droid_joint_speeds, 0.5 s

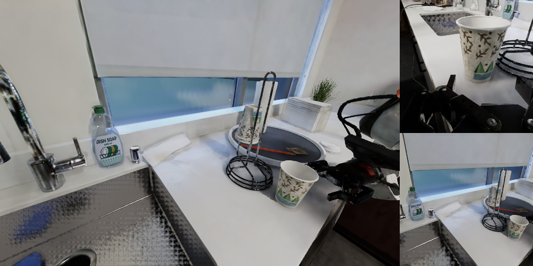R joints -24 14 -4 -146 72 99 18, 404 60 49, 21 94 -25, 97 -22 -1, 84. Camera 233 509 352, 84 -36 -41, -38 -92 5

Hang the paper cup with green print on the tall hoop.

[0.10, -0.03, 0.11, -0.06, 0.18, 0.10, 0.00, 0.00]
